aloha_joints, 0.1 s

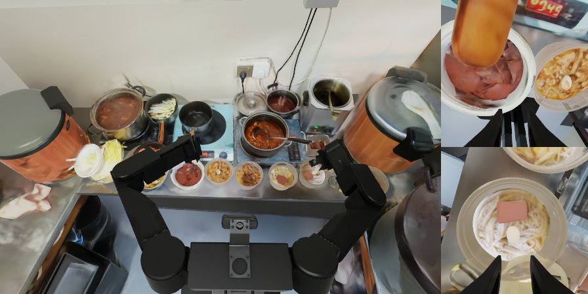R joints -62 45 70 -55 58 70 -51, 497 -419 140, 0 17 -98, 92 38 6, 28. L joints 72 -32 -89 80 107 60 -62, 497 191 178, -4 -10 -99, 26 -96 9, 24. Camera -86 38 1331, 50 2 -87, 2 -100 -1
[1.252, -0.557, -1.547, 1.403, 1.860, 1.047, -1.082, 0.24, -1.079, 0.784, 1.221, -0.967, 1.015, 1.224, -0.888, 0.28]

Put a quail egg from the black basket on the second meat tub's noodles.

[1.278, -0.731, -1.559, 1.429, 1.845, 0.886, -1.115, 0.25, -1.079, 0.784, 1.221, -0.967, 1.015, 1.224, -0.888, 0.28]
